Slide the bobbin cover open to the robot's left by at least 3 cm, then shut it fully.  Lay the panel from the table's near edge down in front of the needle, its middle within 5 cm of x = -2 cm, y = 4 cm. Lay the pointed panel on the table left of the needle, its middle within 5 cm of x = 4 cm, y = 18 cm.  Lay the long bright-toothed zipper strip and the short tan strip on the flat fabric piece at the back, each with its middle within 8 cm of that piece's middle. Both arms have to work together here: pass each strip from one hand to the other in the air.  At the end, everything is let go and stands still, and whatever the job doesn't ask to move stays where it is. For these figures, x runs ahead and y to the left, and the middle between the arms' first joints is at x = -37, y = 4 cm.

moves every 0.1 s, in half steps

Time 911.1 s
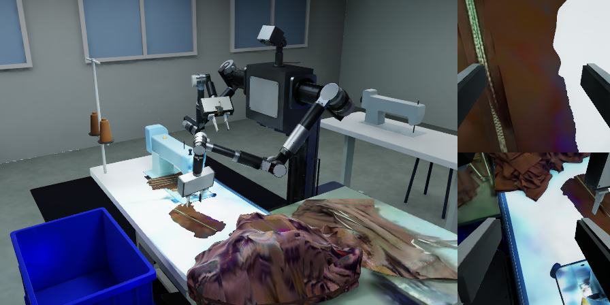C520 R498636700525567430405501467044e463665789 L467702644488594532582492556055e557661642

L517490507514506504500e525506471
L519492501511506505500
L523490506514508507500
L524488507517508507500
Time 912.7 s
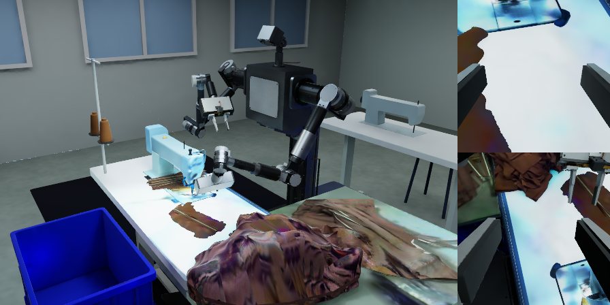C520 R498636700525567430405501467044e463665789 L485691651484566574595490529055e571669636

L518490505513506506500
L517490507513506506500
L522488510516508506500
L523488508516508506500
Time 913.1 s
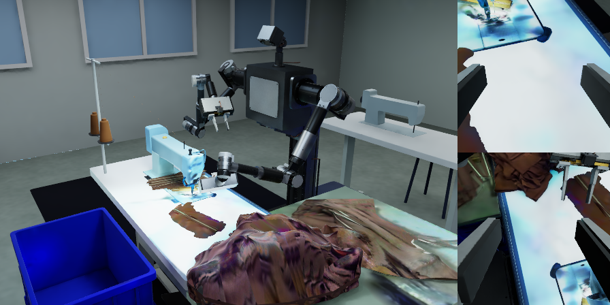C520 R498636700525567430405501467044e463665789 L489689653486556582597492523055e573670636

L518490505513508506500
L526480508520510509500
L538468516528514512500
L540468515530514513500
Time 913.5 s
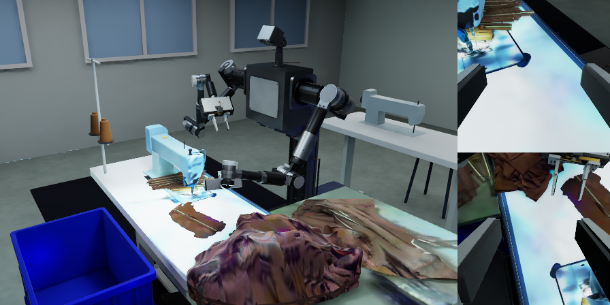C520 R498636700525567430405501467044e463665789 L496683656490540591599496512055e575671636

L539468514530514513500
L522482507514508507500
L503496499
hold
